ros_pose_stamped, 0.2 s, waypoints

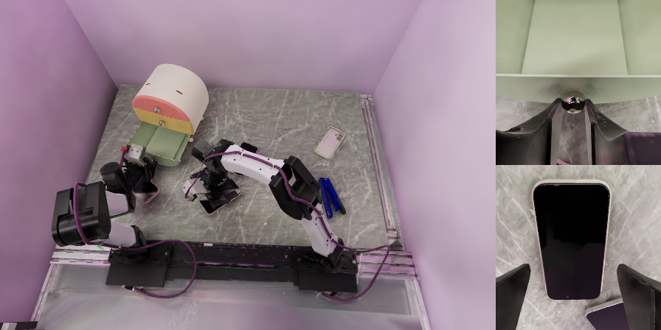R 214 63 53, -23 27 -94, 77 64 0, 89. L 320 320 63, 92 -26 -28, -27 -96 1, 22. Camera -162 -49 974, 47 1 -88, 4 -100 1
right_pose: {position: {x: 0.2141, y: 0.0633, z: 0.0534}, orientation: {x: -0.417, y: -0.891, z: -0.075, w: 0.164}}
right_gripper: {position: 0.0892}
left_pose: {position: {x: 0.3204, y: 0.3198, z: 0.0634}, orientation: {x: 0.794, y: -0.107, z: 0.593, w: 0.083}}
left_gripper: {position: 0.0225}

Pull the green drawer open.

right_pose: {position: {x: 0.2141, y: 0.0633, z: 0.0531}, orientation: {x: -0.417, y: -0.891, z: -0.075, w: 0.164}}
right_gripper: {position: 0.0484}
left_pose: {position: {x: 0.3207, y: 0.3197, z: 0.0634}, orientation: {x: 0.794, y: -0.106, z: 0.593, w: 0.084}}
left_gripper: {position: 0.0046}
